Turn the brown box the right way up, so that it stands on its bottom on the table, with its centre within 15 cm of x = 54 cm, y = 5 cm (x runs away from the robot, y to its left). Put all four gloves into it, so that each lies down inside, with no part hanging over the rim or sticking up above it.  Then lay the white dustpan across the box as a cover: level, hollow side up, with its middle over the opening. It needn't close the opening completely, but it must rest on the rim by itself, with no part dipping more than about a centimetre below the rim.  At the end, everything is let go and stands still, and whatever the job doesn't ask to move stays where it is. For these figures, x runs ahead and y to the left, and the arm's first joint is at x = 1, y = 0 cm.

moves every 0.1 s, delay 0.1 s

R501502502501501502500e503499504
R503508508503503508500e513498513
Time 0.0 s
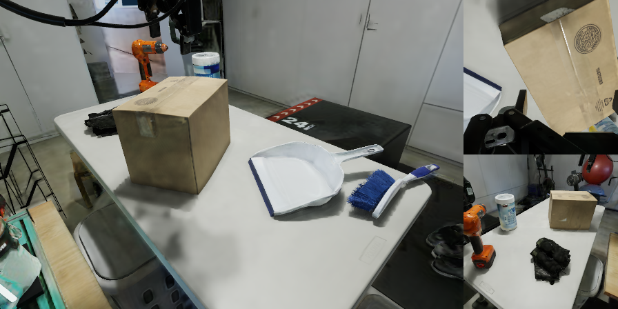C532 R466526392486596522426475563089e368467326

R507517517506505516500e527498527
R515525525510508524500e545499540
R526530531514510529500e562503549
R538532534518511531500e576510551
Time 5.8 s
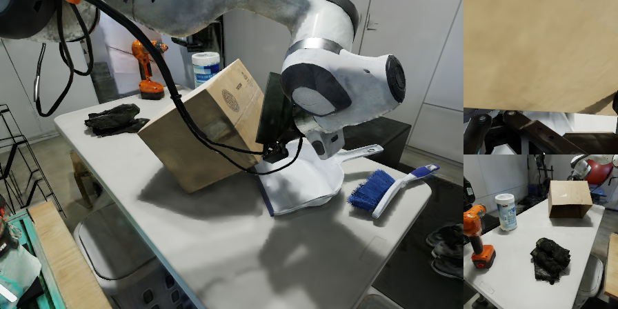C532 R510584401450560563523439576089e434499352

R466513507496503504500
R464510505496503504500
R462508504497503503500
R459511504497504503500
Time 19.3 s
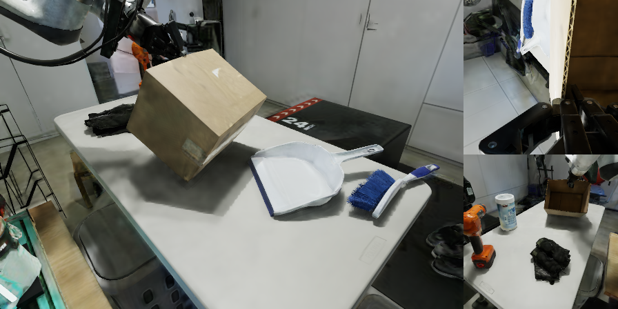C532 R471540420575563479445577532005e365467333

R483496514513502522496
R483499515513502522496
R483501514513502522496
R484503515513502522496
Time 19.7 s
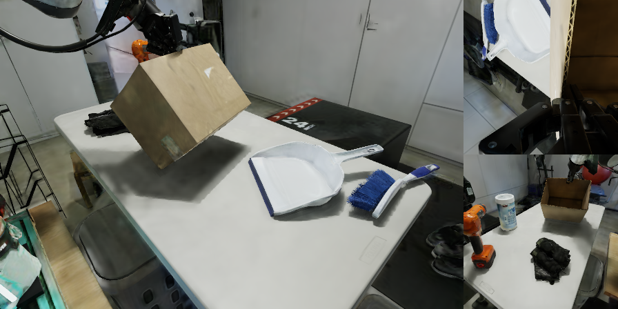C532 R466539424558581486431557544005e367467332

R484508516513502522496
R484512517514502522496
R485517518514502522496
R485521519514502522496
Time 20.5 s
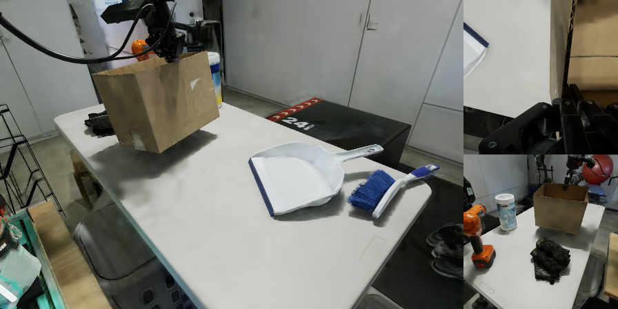C532 R460549432517598511419507559005e373467333

R516535488506500510496
R515532486504499506496
R512530487503499504496
R504523492502499502496
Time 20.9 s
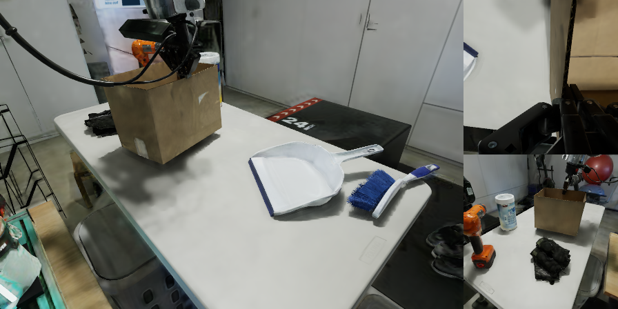C532 R467558428509598515420498559005e376467336

R499517496
R495510499501499501532
R493507500501499501532
R493505499501499501529
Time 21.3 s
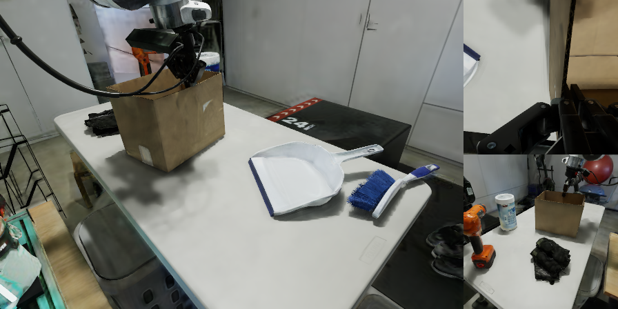C532 R469561427509598515420498559017e378467337

R492506499501499501519
R492488499501499501531
R492471499501499501522
R492454498501499501540
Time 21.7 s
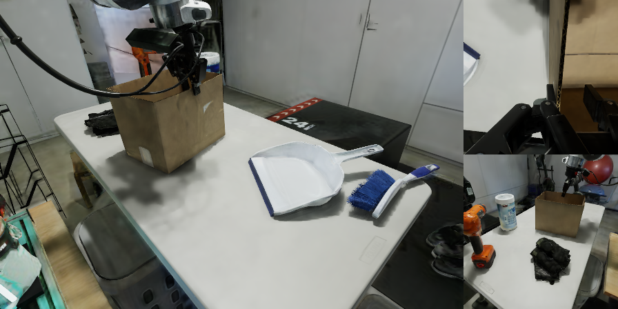C532 R469559428510598516420498559046e377467336

R491443497500499502534
R492457497499499502525
R493475497499500502515
R494493497498500502505
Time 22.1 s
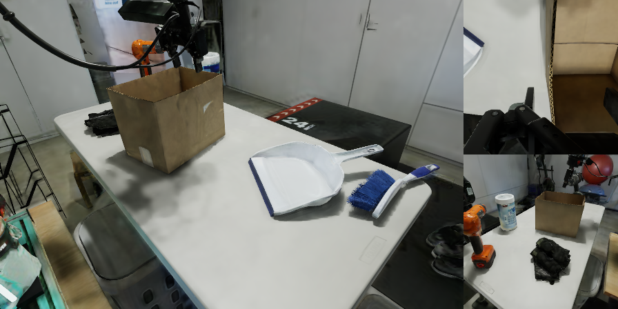C532 R468544428510598518419497559081e375467333

R494502497498500502500
R494504497498500502500
R495503497498500502500
R496503498
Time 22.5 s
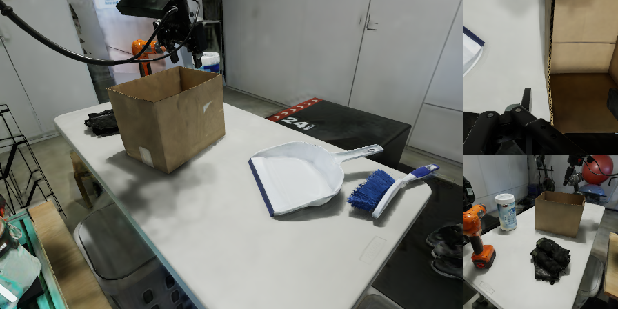C532 R467544427509598518419497558080e375467333

R498502498
hold
hold
hold
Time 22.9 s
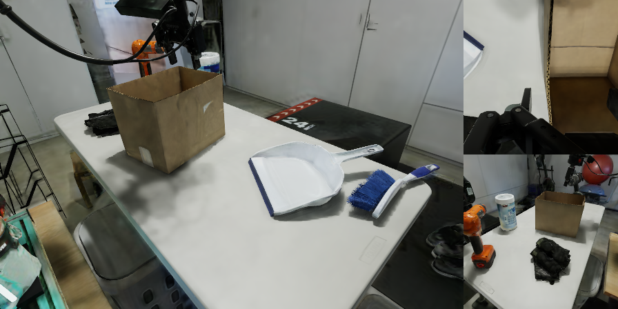C532 R467544427508598517419497558080e375467333

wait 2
R495500505e500500502
R483501517499501501500e501500505
R464504534498502502500e501500509
R443506551496504504500e502500515
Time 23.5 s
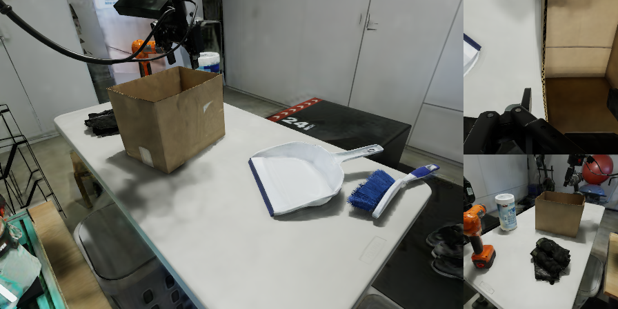C532 R463545430507598516419496558080e374467334

R421509565495505505500e502500520
R404510571494505505500e501501524
R392512569493506504500e500501525
R385512562493506503500e498502526
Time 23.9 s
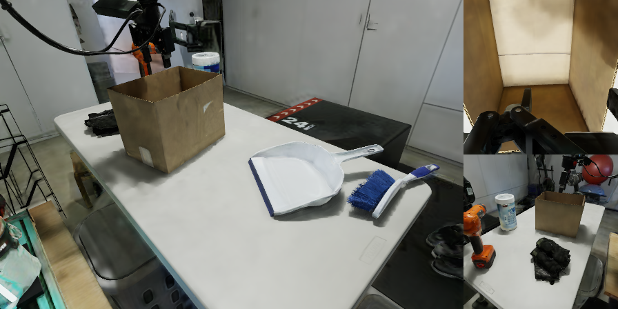C532 R435548450502599510421495561080e374467339

R384512551493507503500e496502524
R391511539493507502500e495502522
R403509527493506501500e495502520
R423507518494506500500e496502516
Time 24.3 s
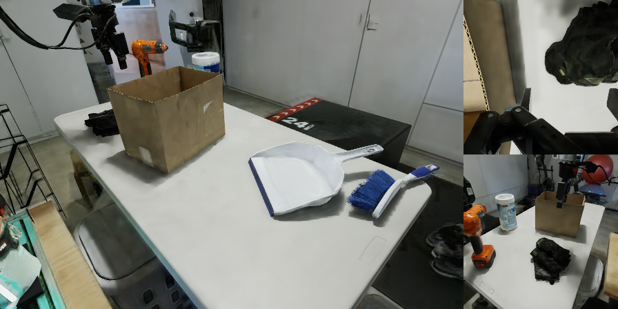C532 R398553464499600503424497565080e372467345

R449503511496505499500e497502511
R476501506498504499500e499501507
R495499503499503499500
R503498501
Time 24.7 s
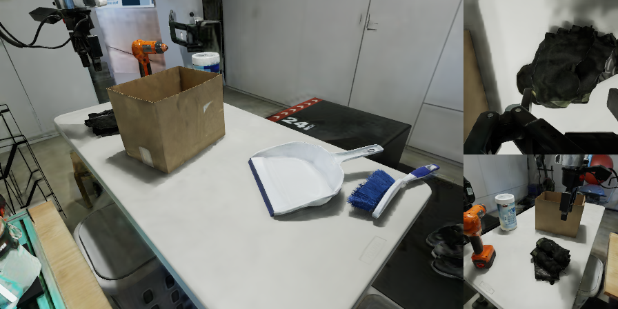C532 R385554466499600500426499567080e371467348

R504497500
R503497500
R503498500
R503498500
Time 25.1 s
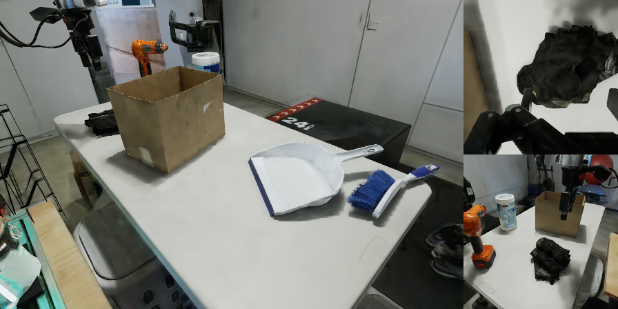C532 R385554466499600500426499568080e371468348

R502499500
hold
hold
hold
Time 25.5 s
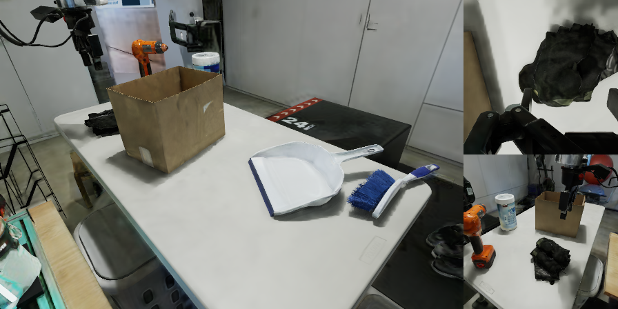C532 R386554466499600500427500568080e371468348

hold
hold
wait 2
R500513502500502500500
R499527503500505500500
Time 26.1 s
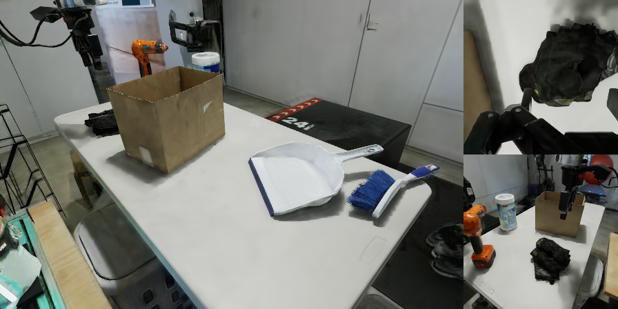C532 R386554466500600500427500568080e371468349

R499539504500507500500
R499547505501509500500
R498550504501509500505
R498550503502509499505
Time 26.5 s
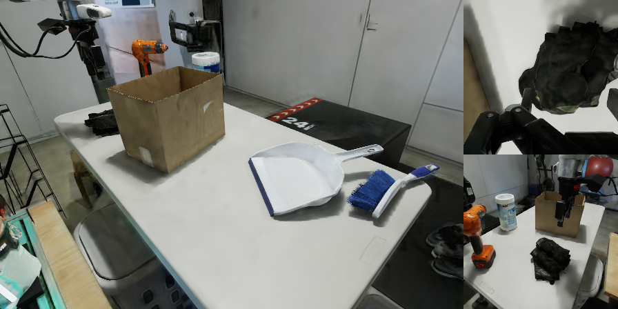C532 R386565468499600498433501574081e372469353

R498548502502509499505
R497547502502509499500
R497546502502509500500
R497546502503509500500
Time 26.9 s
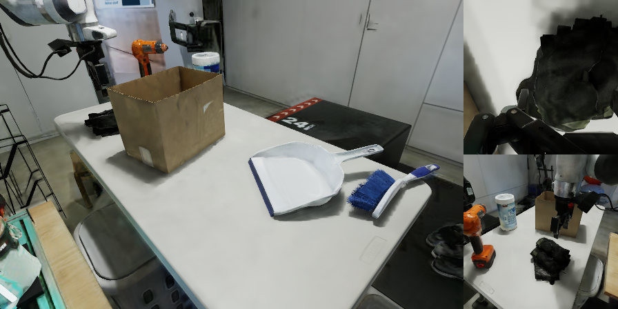C532 R385579469500600497440502580086e374470359

R498547501503507500500
R498547500502506499500
R498546499502504499500
R498545499502502500500
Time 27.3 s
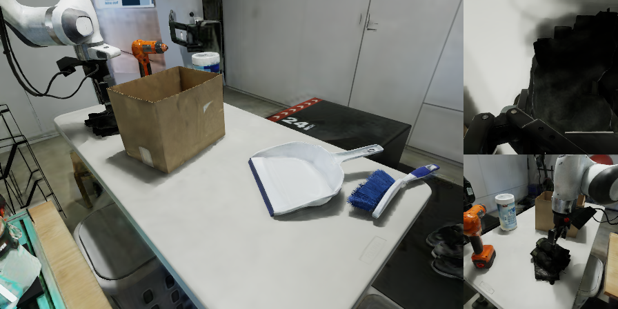C532 R385593470500600498445502584086e375472365

R498537498
R499529498
R500517498
R501508498
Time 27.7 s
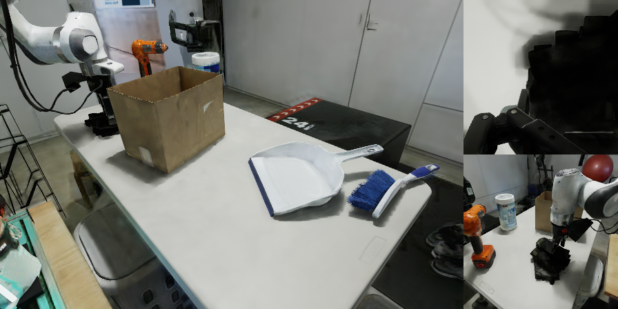C532 R385603470499600497445502584086e376474370

R501502497503501499460
R501500497503501499460
R501500496502501500460
R500500495501500500460
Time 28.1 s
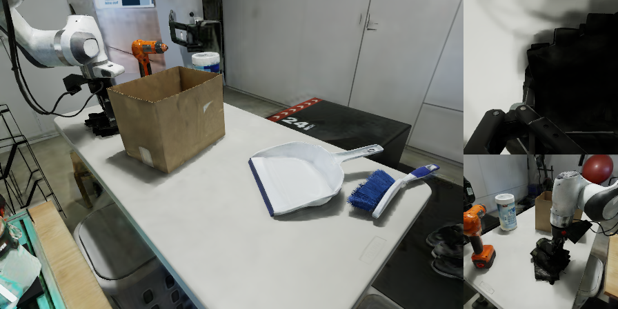C532 R385602472500600500446500584062e376475371

R500502491499500500460
R500503491499500500460
R500486493499500500460
R500468494499500500460
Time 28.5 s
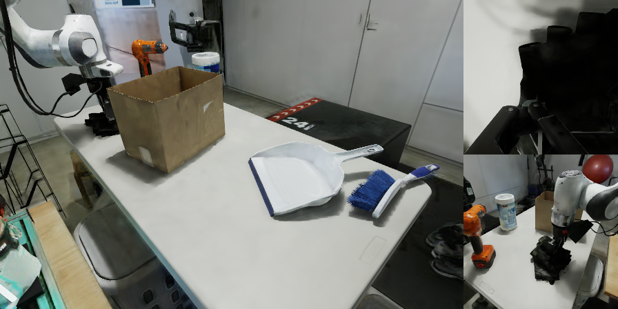C532 R385602470500600501446499584055e376474368

R500452496
R499439499
R498448503
R496462506
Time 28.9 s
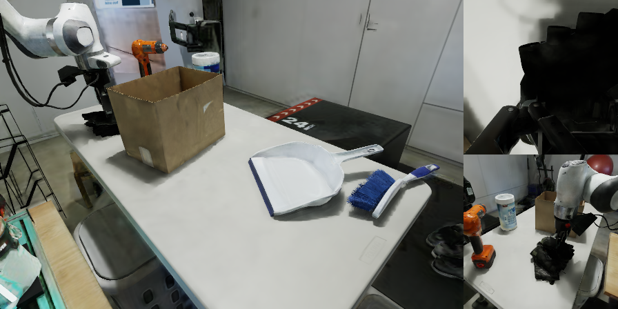C532 R386591468502600500446501584055e374471363

R495478508
R495487509
R495490509
R495490510
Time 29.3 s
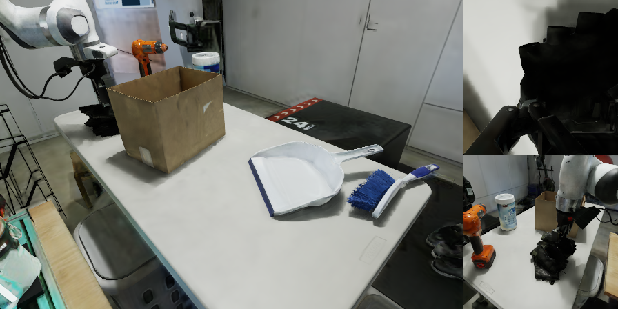C532 R386588467502600500447501585055e374470360

R496491510
R497493509
R499496506
R500500504
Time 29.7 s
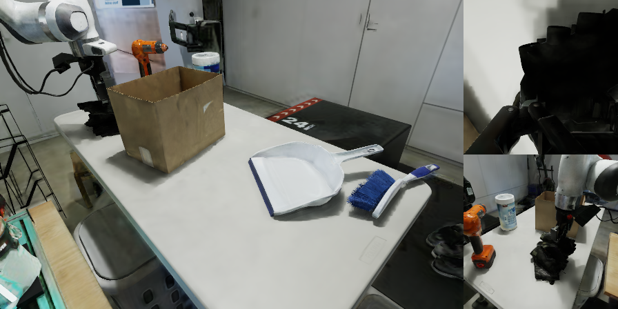C532 R385585469501600500446500584055e374470360

R501502502
R501503501
R500502500
hold
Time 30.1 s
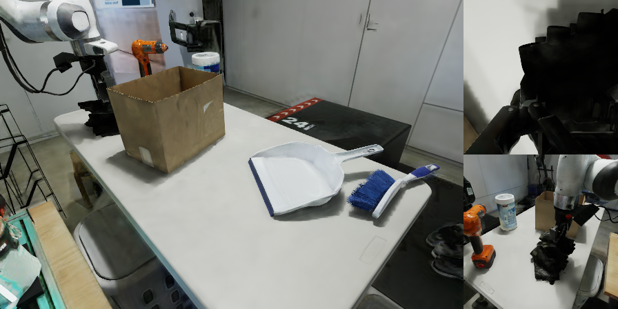C532 R385586470500600500446500584055e374471361

hold
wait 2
R513480494500498500490
R525460488500496500490
R536442482500494500490
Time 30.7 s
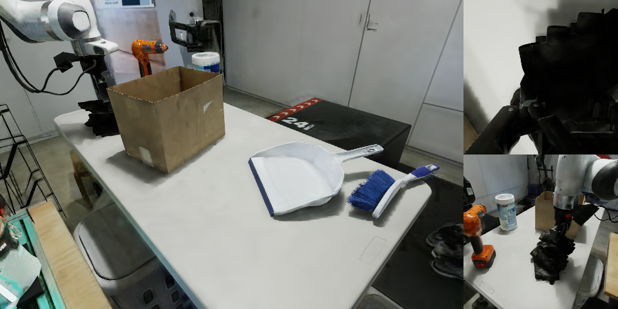C532 R387583469500600499444501583055e374470359

R542431477501494500490
R543428475501493500490
R541429474501493500490
R541437475500492500490
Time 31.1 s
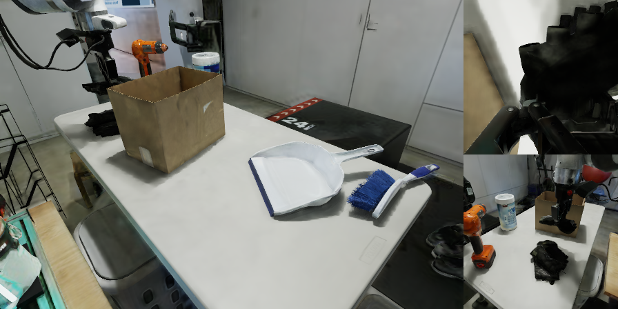C532 R400563464500600500439500579055e373468351

R542444475500492500490
R541458477500493500490
R540469479500493500490
R540481480500494500490
